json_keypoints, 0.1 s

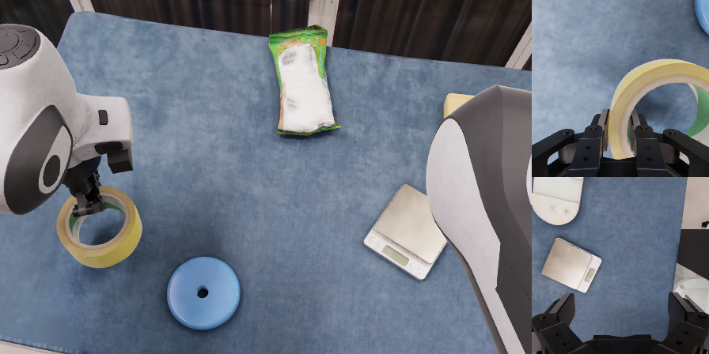R 326 -255 291, -3 -1 -100, -100 -1 3, 85. L 392 246 93, 0 0 -100, -94 -35 0, 18. Camera 70 -52 840, 46 7 -88, 15 -99 0
{"right": {"points": [328.9, -253.8, 410.7, 378.1, -254.6, 289.3, 273.2, -255.7, 292.2]}, "left": {"points": [391.0, 246.6, 212.9, 373.9, 239.9, 92.8, 409.3, 253.1, 93.0]}}

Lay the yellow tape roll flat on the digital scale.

{"left": {"points": [392.6, 248.7, 209.1, 383.4, 245.1, 89.1, 402.3, 251.9, 89.1]}}
